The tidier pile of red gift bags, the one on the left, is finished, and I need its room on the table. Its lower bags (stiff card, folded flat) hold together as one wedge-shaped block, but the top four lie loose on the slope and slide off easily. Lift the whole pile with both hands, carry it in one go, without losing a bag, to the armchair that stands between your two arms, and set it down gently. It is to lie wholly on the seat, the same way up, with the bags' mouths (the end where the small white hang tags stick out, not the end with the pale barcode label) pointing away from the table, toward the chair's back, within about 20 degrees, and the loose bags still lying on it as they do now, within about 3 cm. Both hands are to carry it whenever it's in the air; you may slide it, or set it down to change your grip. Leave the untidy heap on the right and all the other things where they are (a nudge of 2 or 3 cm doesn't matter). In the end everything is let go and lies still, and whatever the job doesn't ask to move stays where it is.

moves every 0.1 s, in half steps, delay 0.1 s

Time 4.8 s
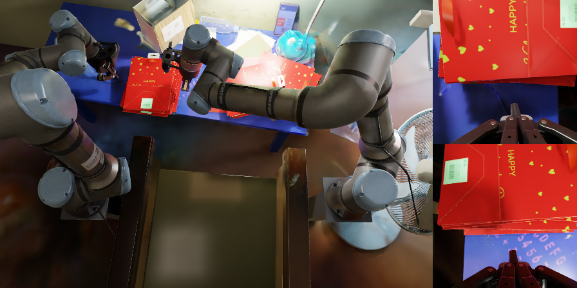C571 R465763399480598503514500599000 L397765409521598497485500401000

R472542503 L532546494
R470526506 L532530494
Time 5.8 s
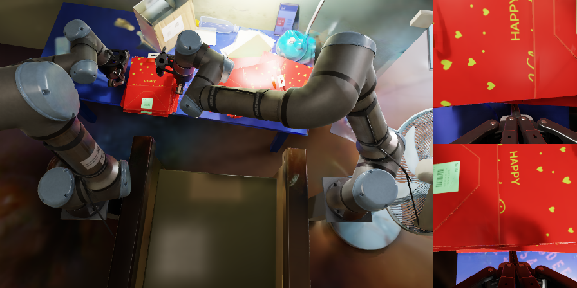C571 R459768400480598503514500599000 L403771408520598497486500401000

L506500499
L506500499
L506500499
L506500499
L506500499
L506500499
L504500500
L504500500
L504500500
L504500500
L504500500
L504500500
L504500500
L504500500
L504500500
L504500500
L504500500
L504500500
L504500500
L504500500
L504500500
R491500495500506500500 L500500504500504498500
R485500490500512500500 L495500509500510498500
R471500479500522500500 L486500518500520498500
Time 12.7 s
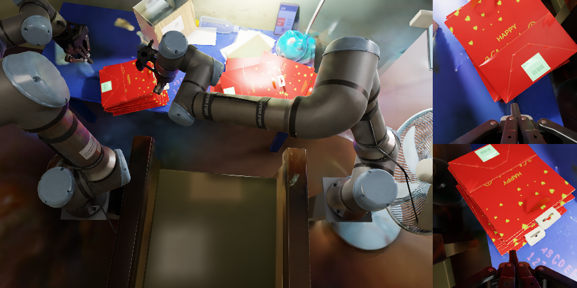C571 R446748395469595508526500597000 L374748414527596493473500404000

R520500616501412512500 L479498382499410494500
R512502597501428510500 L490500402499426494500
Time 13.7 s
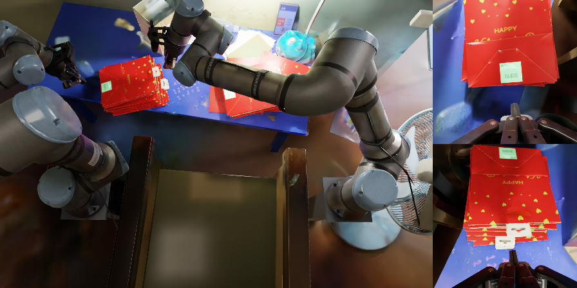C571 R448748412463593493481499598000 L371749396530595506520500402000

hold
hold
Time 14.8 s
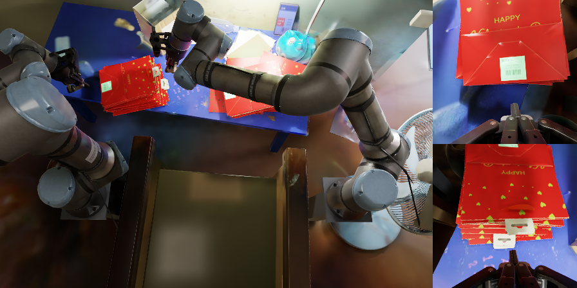C571 R448759413464593493480500598000 L371760396530595507521500402000

R479578496 L518582502
R467556492 L527560503
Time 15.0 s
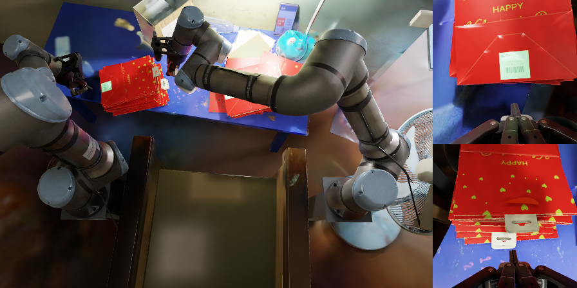C571 R448765413464593492480500598000 L372766396530595507521501402000

R456540489 L533544504
R452524488 L533528504
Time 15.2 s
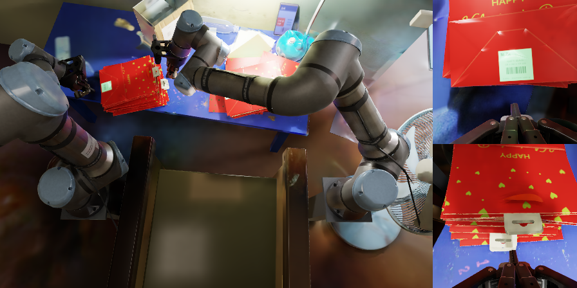C571 R446768412464593492479500598000 L373769397530595507522501402000

R454516489 L533518504
R461508491 L529510505
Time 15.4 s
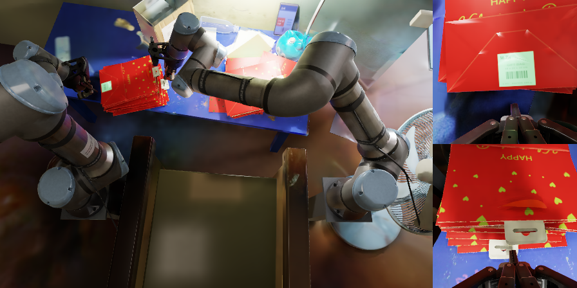C571 R443770412464593492479500598000 L375771397530595507522501402000

R467504490 L525506503
R477502493 L518504502
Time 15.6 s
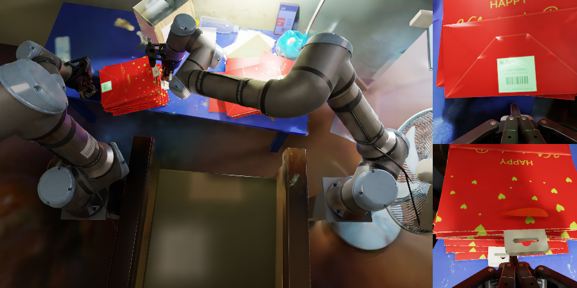C571 R441770411464593492479500598000 L377771397530595507522501402000

R483502494 L512504501
R489500495 L508502499
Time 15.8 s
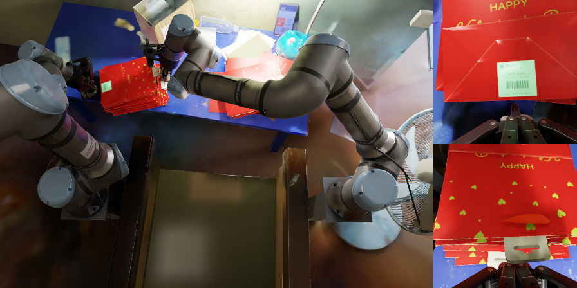C571 R439770411464593492479500598000 L377771398530595507522501402000

R494500497 L504502500
R496500497
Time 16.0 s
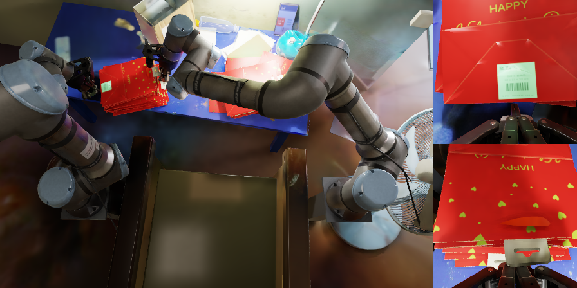C571 R439770411464593492479500598000 L378771398530595507522501402000

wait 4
L502500500
R498500498 L504500500
R496500499 L504500500
R496500499 L504500500
R494500499 L506500501
R494500497 L506500501
R494500497 L506500501
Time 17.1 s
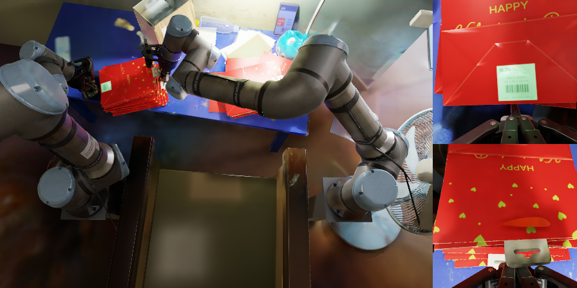C571 R439770411464593492479500598000 L378771398530595507522501402000

R496500497 L506500501
R496500497 L506500499
R496494497 L506494499
R496490497 L506490499
R496480497 L506480499
R496470497 L506470499
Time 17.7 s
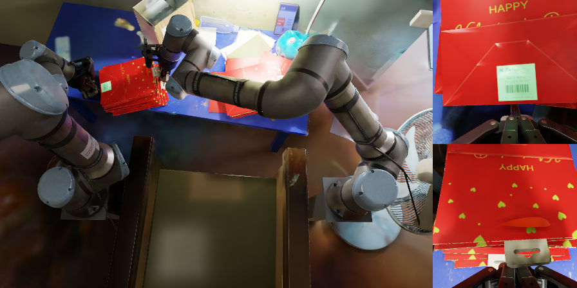C571 R439770411465593492479500598000 L378771397530595507522500402000

R496464497 L504466501
R494458497 L504464501
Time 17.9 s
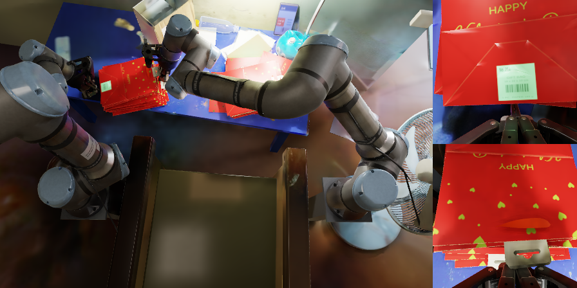C571 R439769411465593492479501598000 L378769397530595507522500402000

R494462497 L504472503
R494470497 L504480501
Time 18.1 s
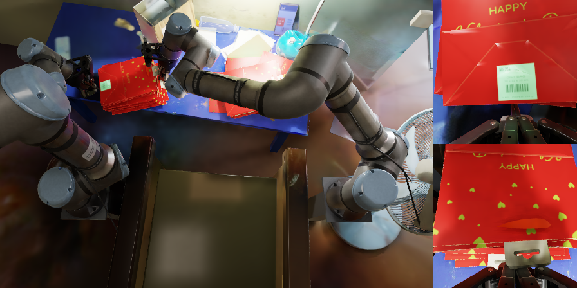C571 R439768411465593492479501598000 L378767397530595507522500402000

R494478497 L504488503
R494482497 L504492501
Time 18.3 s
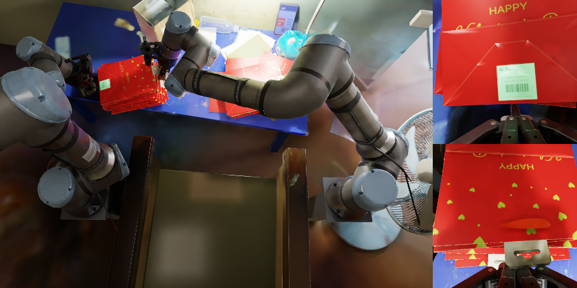C571 R439767411465593492479501598000 L378767397530595507522500402000

R492484497 L504496501
R492486497 L504496501
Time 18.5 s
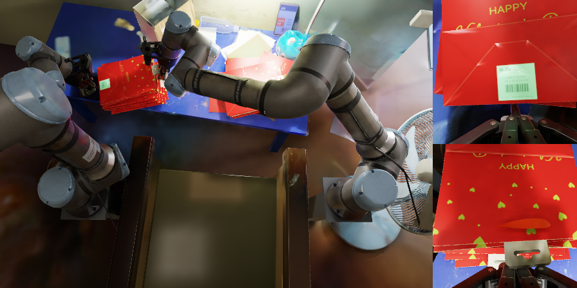C571 R439766411465593492479501598000 L378766397530595507522500402000

R492486497 L504496501
R492486497 L504496501
R494488497 L504498501
R494488497 L504498501
R493488495 L504498501
R494488497 L504498501
R500480486500504502500 L510490501500504498500
R507470475500508502500 L516480498500510498500
R518456453500516502500 L528464495500518498500
R530442434500522502500 L535450492500524498500
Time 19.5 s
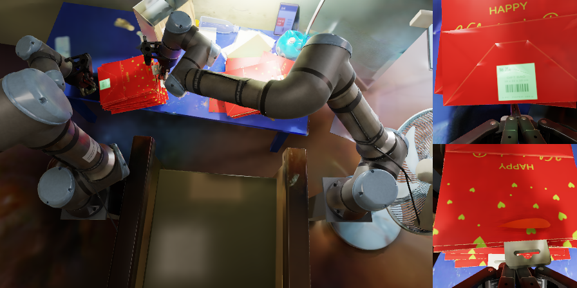C571 R440765410465594493482501598000 L379765397530595506519500402000

R543424410500532504500 L549434488500534498500
R553410393500540504500 L561420485500542498500
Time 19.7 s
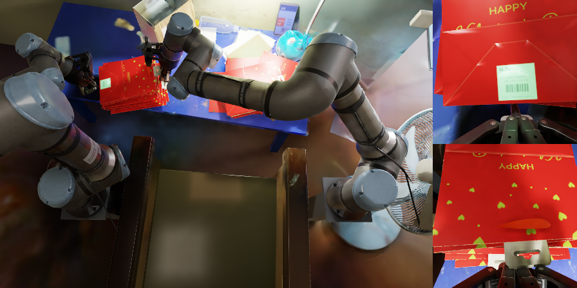C571 R443762406465594495487501599000 L381762397530595504514500401000

R562400380500546504500 L572410481500548498500
R567394371500548504500 L580404480500550498500
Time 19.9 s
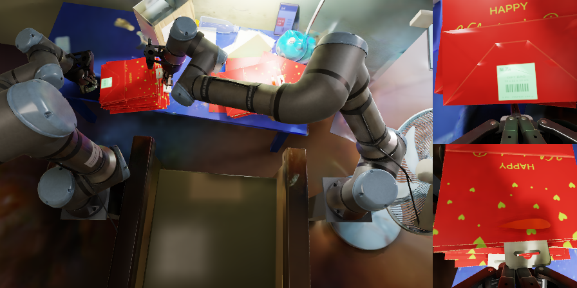C571 R446757399465594498496501600000 L384757396531595501505500400000

R550416399500538504500 L566426482500540498500
R550414397500538504500 L572424481500540498500
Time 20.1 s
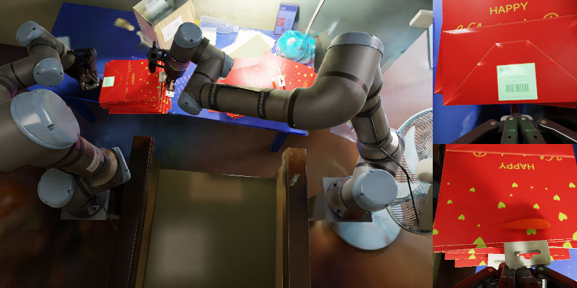C571 R451752392465594501506501600000 L388752395531595498495500400000

R552412395500540504500 L576422481500542498500
R556404384500546504500 L588414479500546500500
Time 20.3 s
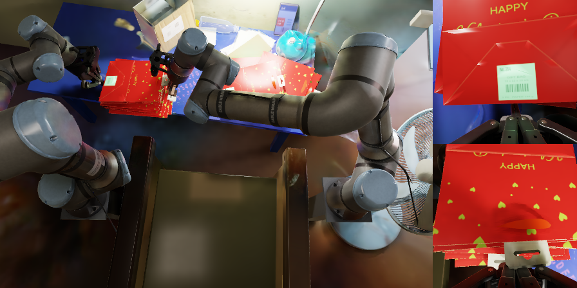C571 R454748386465594504514501599000 L392748394530595496487500401000

R561398374502550504500 L596406476500552498500
R562394367502554504500 L606402473500554498500
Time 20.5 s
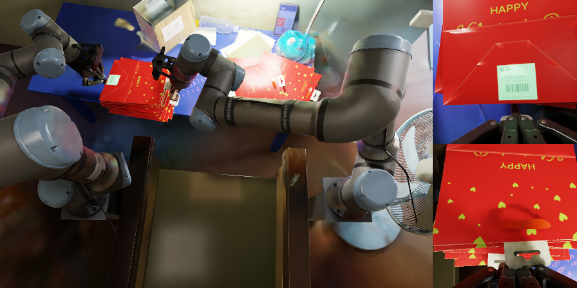C571 R457742379466594507523501597000 L397742393530595493478500403000

R548416397502542504500 L584424478500542498500
R550416397502542504500 L590424475500544498500
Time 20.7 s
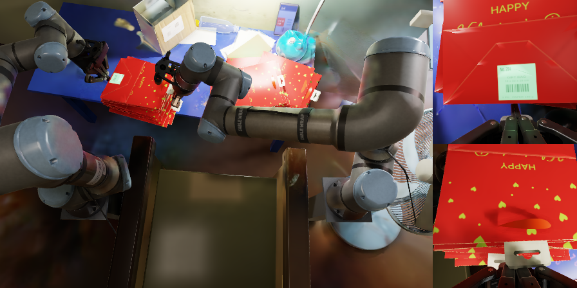C571 R461736371467594511534500594000 L403737392529595490467500406000

R545422406502540504500 L586430475500540498500
R545422404500540504500 L588428475500542498500
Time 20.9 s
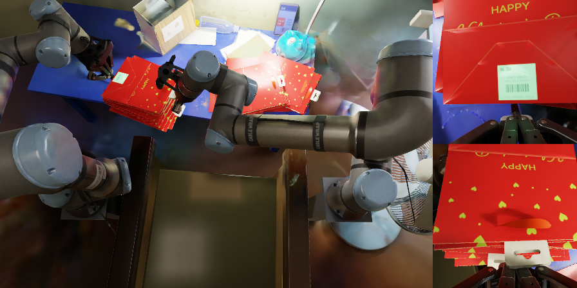C571 R464732365468594514541500591000 L408733391528595488459500409000

R540428413500538504500 L584434476500538500500
R537436421500534504500 L576440477500536500500
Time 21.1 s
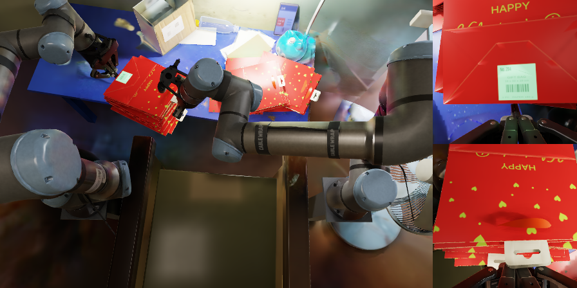C571 R466728359469593517549500587000 L413729390527595485452500412000

R532456436500528502500 L566460476500528500500
R528472446502522502500 L555476473500522500500
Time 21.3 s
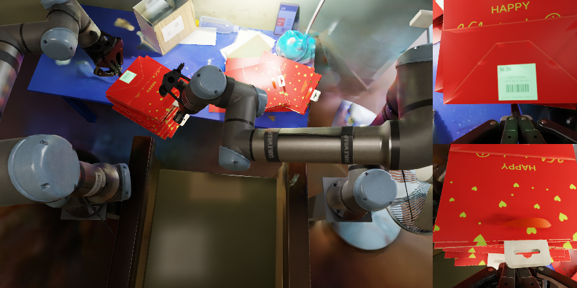C571 R468724354470593519555501584000 L417725388526595483446500416000

R527488454502518502500 L549490472500518500500
R525496459502514502500 L545500472500514500500
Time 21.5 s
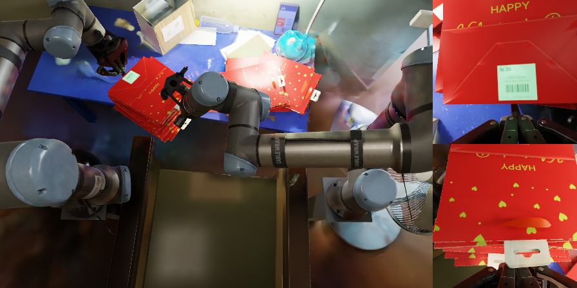C571 R470723351470593521558500581000 L420724387525595482442500418000

R523502461500512502500 L543504471498512498500
R524504463500512502500 L543508471498512498500
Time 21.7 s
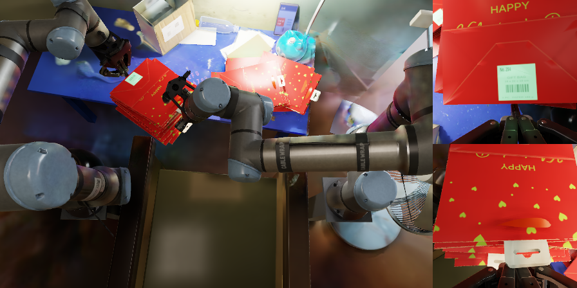C571 R472724348471593522560500580000 L423724386524595482440500420000

R524504463500512502500 L543510471498510498500
R524506465500512502500 L543510471500510498500
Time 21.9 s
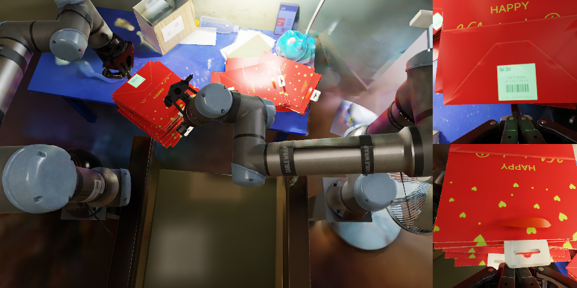C571 R473724345471593522562500578000 L425725384524595481438500422000

R519504474502510502500 L535508476500508498500
R517504474502508502500 L535508476500508498500
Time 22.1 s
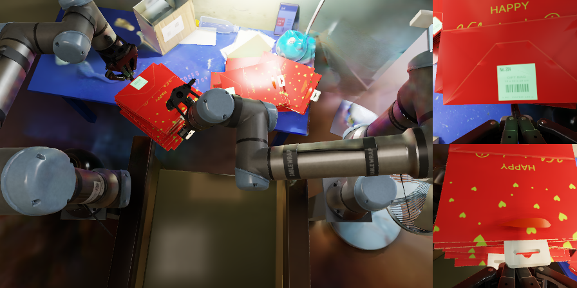C571 R474725343472593523564501577000 L427726383524595480436500423000

R517506474502508502500 L535510476500510498500
R518508470502510502500 L537512473500510500500
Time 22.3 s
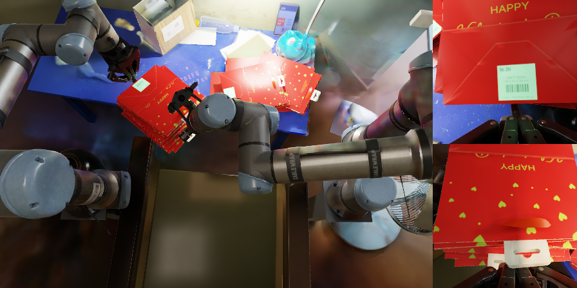C571 R475725341472593523565500576000 L429726382523595480435500424000

R520510467500510502500 L541514471500510500500
R520510467500512502500 L541516471498510500500
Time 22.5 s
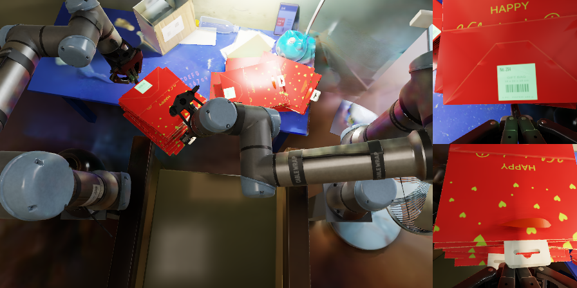C571 R476726339473593524566500575000 L431727380523595480434500425000

R520512465500512502500 L541516469498510498500
R520512465502512502500 L541518469498512498500
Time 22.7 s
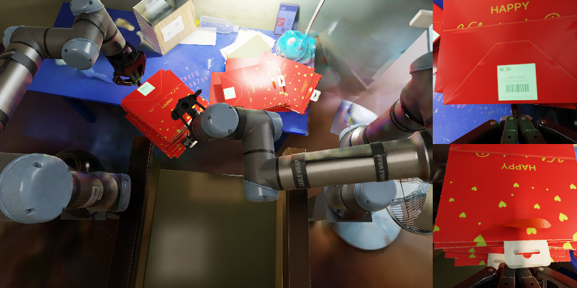C571 R478727336473593524568500573000 L433728379522595480432500427000

R520512465502512502500 L541518469498512498500
R517508474502510502500 L533514474498510498500
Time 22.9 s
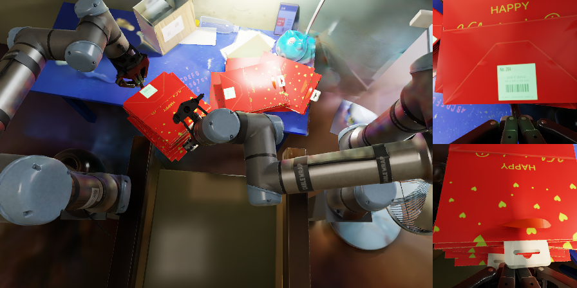C571 R479728334474593525570500572000 L435729377522595479430500428000

R515508474502510502500 L533516474498508498500
R515510474500510502500 L533516474500508498500
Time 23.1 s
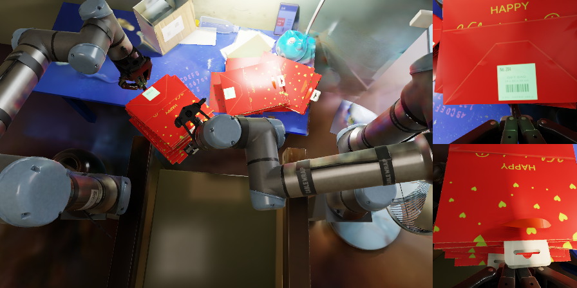C571 R480729332474593526571500570000 L437730376521595478429500430000

R517512472500510502500 L535518472500510498500
R516514470500510502500 L537520471500510498500
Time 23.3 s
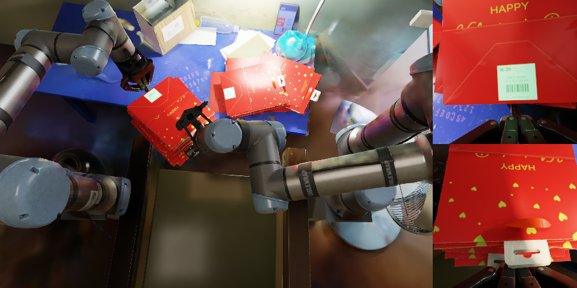C571 R481730330475593526572500569000 L439731375521595478428500431000

R516516468502510502500 L539522469498510498500
R516516468502512502500 L539522469498510498500
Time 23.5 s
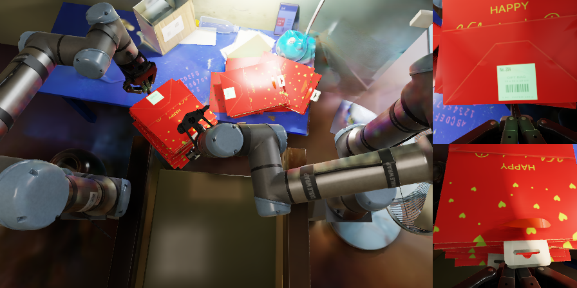C571 R482731327475593526574500568000 L441732373521595478426500432000

R518518468502512502500 L541522469498510498500
R518518468502512502500 L540522467498512500500
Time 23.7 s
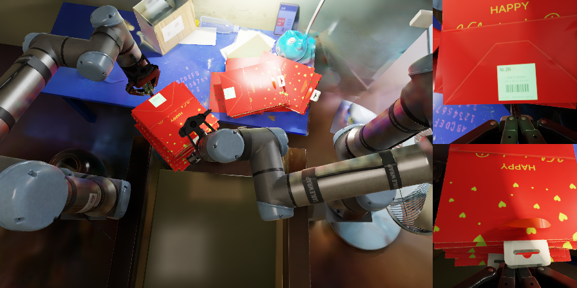C571 R483733325476593527575500566000 L443733372520595477425500434000

R515512476502510502500 L533518474498510500500
R513514474502510502500 L531518472498510500500
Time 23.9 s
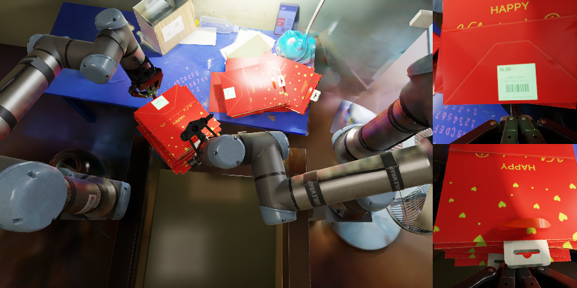C571 R484734323477593527577500564000 L445735370520595477423500436000

R511514474502510502500 L531520472498508500500
R511516472500510502500 L531522470498510498500
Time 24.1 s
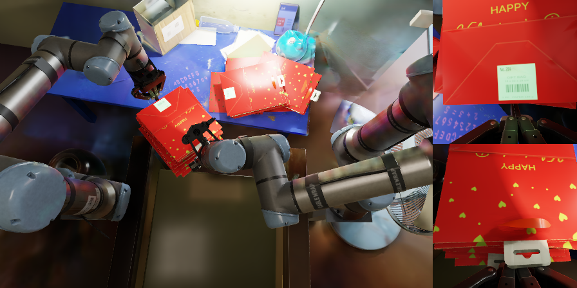C571 R485735321477593528578500563000 L447736369519595476422500437000

R512518470500510502500 L532524468498510498500
R512518470500510502500 L534526468498510498500
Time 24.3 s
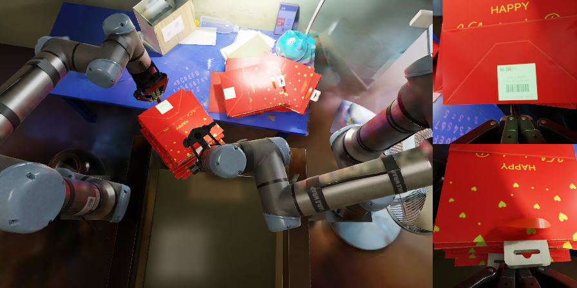C571 R485736319478593528579500561000 L448737368518595476421500439000

R514520468502512502500 L534526468500510498500
R514520468502512502500 L536526467500510498500
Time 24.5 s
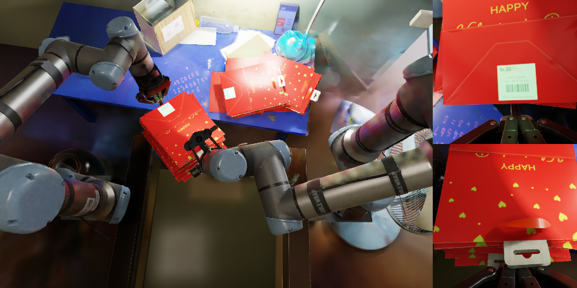C571 R486738316478593528580501560000 L450739366518595475420500440000

R514520468502512502500 L536526467500510498500
R511516476502510502500 L529520472498510498500
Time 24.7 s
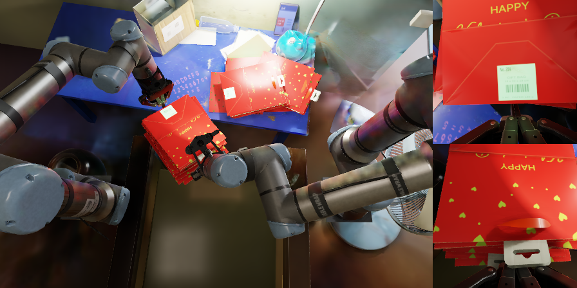C571 R487739314479593529582500558000 L452740365518595475419500442000

R509518477502510500500 L529520472498510500500
R509520475502510500500 L529522470498510500500
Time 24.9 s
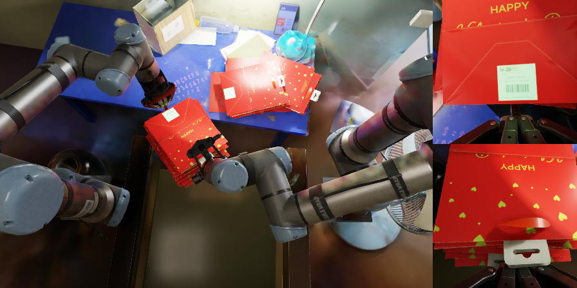C571 R488740312479593530583501556000 L454741363517595475417500444000

R509522473502510500500 L530524468498510500500
R509524471502510500500 L530526466498510500500
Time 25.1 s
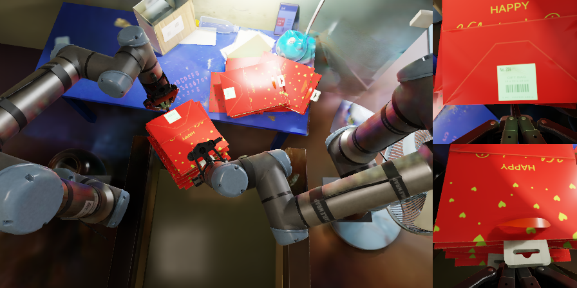C571 R488741310480593530584500555000 L455743362517595475416500445000

R509526471502512502500 L530528466498510500500
R509526471502512502500 L530528466498510498500
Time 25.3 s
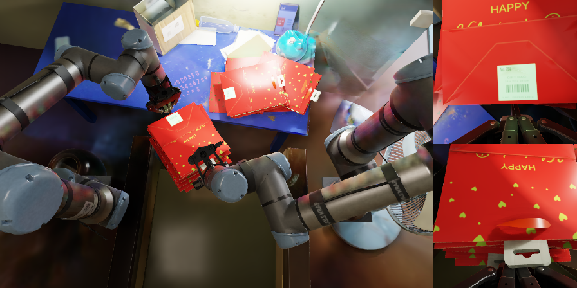C571 R489743307481593530585500553000 L457744360516595474415500447000

R510526471502512502500 L530530466498510498500
R510526471502512502500 L532530466498512498500
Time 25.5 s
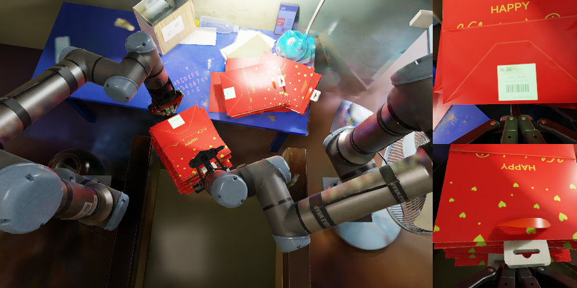C571 R489745305481593531586500551000 L459746359515595474414500449000

R507520477502510502500 L527524471498510498500
R507522477502510500500 L527524471498510498500
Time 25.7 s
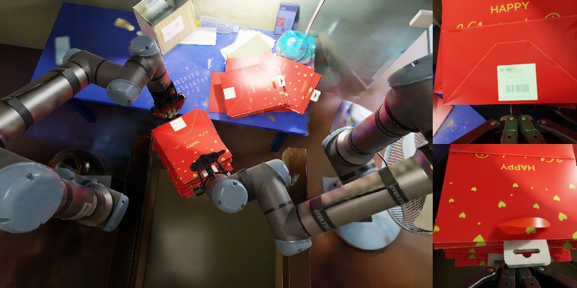C571 R490746303482593531587500549000 L460748357515595473413500451000

R505524477502510500500 L525524471498510500500
R505526475502510500500 L526526469498510500500
